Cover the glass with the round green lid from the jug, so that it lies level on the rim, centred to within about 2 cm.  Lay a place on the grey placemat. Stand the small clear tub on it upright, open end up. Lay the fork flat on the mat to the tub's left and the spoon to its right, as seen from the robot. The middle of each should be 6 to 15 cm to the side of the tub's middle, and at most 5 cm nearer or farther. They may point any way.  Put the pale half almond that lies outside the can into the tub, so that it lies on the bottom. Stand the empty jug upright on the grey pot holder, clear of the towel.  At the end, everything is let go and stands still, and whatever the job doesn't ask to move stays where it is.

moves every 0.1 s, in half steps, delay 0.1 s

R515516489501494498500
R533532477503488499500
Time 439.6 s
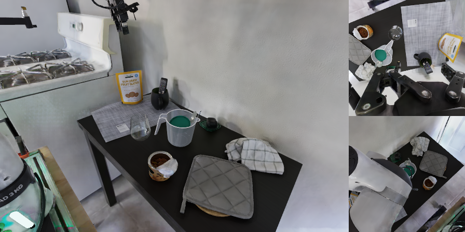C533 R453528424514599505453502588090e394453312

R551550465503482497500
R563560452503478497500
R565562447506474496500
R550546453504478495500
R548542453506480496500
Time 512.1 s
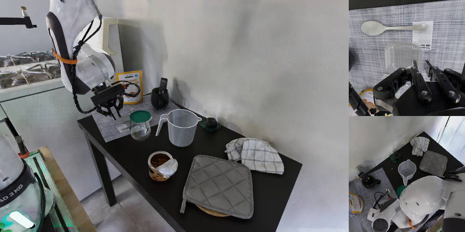C533 R430622428522597513419526448024e432469350

R496498498
hold
R502498496
R502498496
R500498496
R500498496
R500498496
R502498496
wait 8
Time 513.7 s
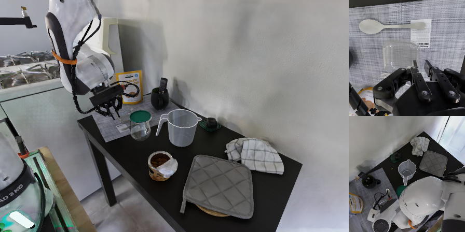C533 R430622428522597513419526448024e431469350

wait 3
R494476498
R488452493
R498412480
R508380464
R538386451496496498500
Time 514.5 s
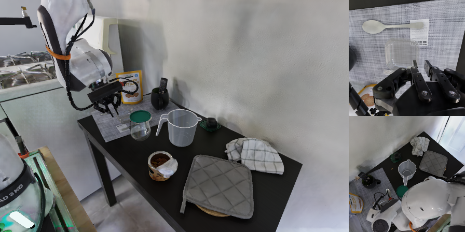C533 R429613428520597513417524450024e426465345

R561404441497494497500
R574428436494494498500
R556454448496494498500
R554462453497494501500
R553464457497494503500
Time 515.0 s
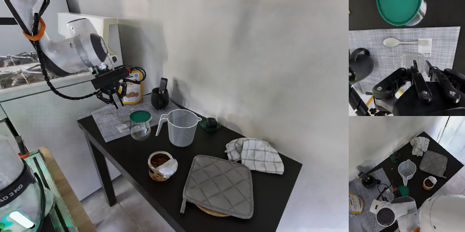C533 R441600419521597512417524449024e412456331

R562462454497494503500
R551468465497494501500
R556468465497494501512
R557470461497494503512
R566470456496494505509
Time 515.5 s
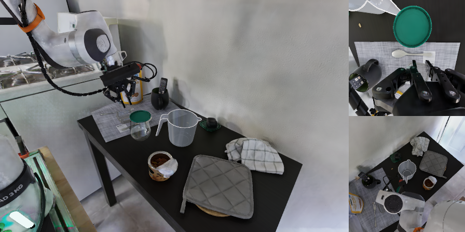C533 R453593411519597512417523449035e406454325

R549476464496494505500
R548478463493494506500
R547480461492494508500
R554478458492492508500
R542482467494494508500
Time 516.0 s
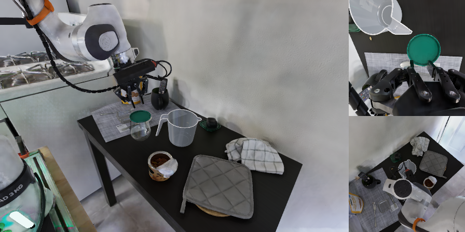C533 R467589403519598511417522449036e403453321

R545482469494494508500
R547482470494494510500
R559480466494492510500
R547486476494492510500
R552490474495494511500
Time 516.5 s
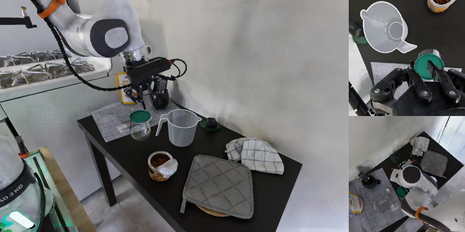C533 R478585395517598509417520448036e404453319

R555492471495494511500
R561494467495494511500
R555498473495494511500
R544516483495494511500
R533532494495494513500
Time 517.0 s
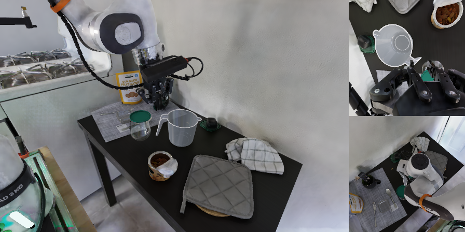C533 R490582387517598508417518448036e407453318

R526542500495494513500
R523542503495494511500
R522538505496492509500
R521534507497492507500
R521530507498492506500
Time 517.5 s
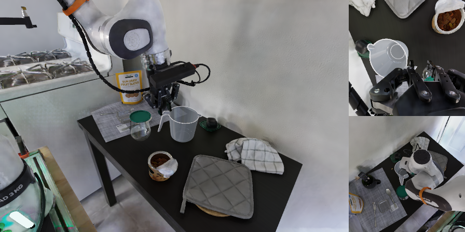C533 R493586385514599507416515447036e411453320

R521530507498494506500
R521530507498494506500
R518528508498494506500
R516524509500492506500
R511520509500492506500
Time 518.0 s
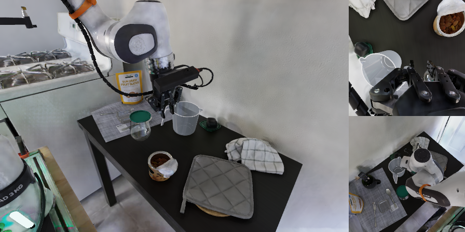C533 R495589385513599507416514447036e414454321

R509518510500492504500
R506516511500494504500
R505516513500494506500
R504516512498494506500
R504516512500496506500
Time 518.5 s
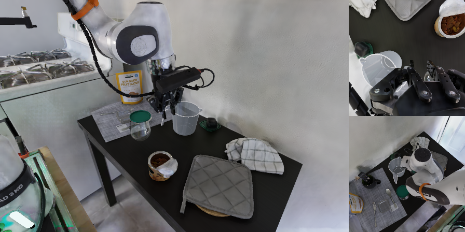C533 R496589385513599507417514446036e416454321

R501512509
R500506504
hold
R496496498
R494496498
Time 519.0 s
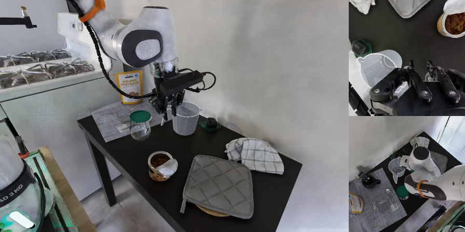C533 R497591386510599507418512445036e419455323

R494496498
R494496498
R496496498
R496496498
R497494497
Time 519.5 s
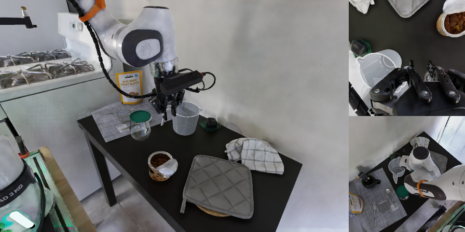C533 R496591386510599507418512445036e419455323

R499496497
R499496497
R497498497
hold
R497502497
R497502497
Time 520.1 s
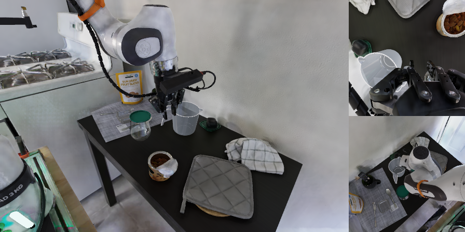C533 R497591386510599507418512445036e418455323

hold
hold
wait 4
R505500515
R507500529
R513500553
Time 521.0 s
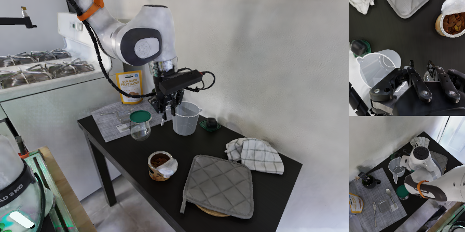C533 R496590387510599507418512445036e419455323

R519502569
R522506572
R522512567
R520516560
R520516551496502500500
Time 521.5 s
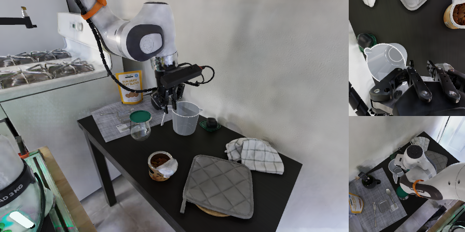C533 R498589396511599508418514445036e421456325

R518514544
R516514539
R513512536
R514512534
R512512533
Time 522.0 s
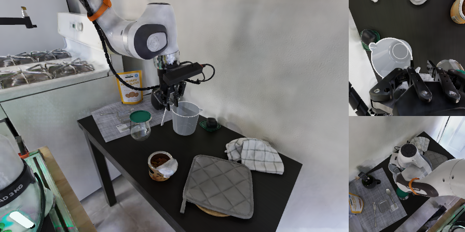C533 R499589401512599508417514445036e424457327

R514514530
R512514524
R509514519
R509514515
R508512512
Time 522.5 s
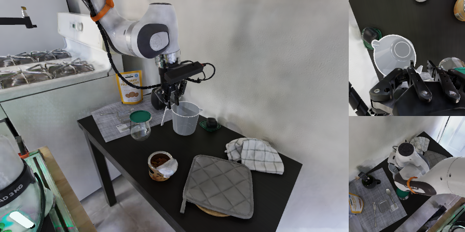C533 R500589403511599508417514445036e426458329

R506512511
R506508507
R506506502
R505502498
R502498496
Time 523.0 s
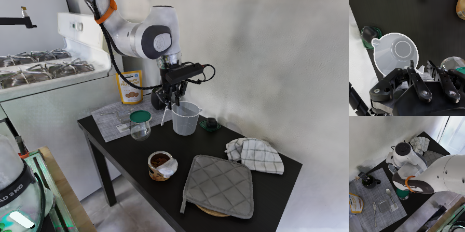C533 R501591405511599506417513445036e428459330

R499496497
R497496497
R496496498
R497496497
R497496497
R497496497
R497496497
R497496497
R497498497
R497498497
R497500497
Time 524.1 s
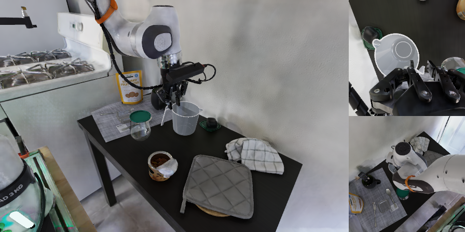C533 R501591405511599506417513445036e428459330

R497502497
hold
hold
hold
hold
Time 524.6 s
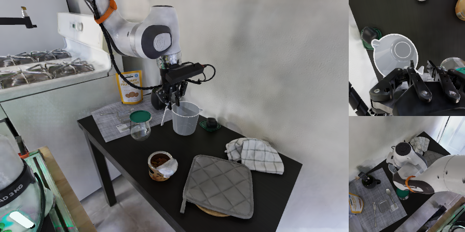C533 R500591404511599506417512445036e429460330

hold
R503518503
R507538505
R508554508
R512566512
R511566515
R513560516
R512546518
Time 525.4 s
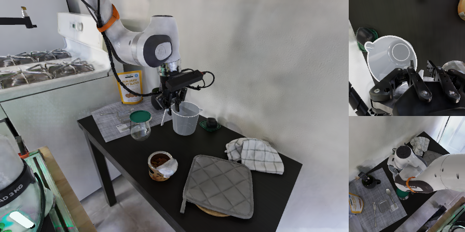C533 R500599404511599505417512445036e432461332

R514536519
R514524519
R514516519
R514512519
R514510519
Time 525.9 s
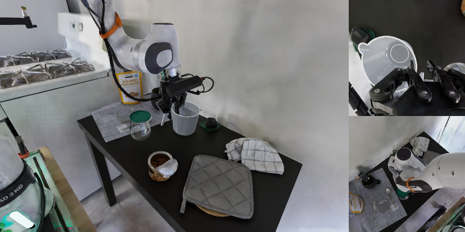C533 R501602404511599506417512445036e435463334

R511512515502502501464
R507510509502502501464
R504508506502500501467
R501502503502500501477
R500498500500500500486
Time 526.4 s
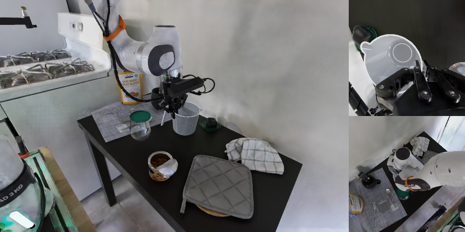C533 R502604406511599507417513446004e436464335

R499496497
R499496497
R499496497
R499496497
R499496497
R499496497
R499496497
R499476497
R499458497
R497434497
R495416496
R492432494
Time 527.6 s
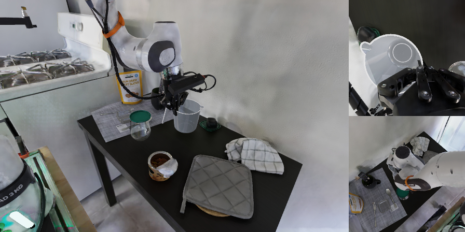C533 R503598407512599507416514447004e434463334

R490454494
R490480492
R490496492500496504496
R490502492500496506496
R490502492500496506496
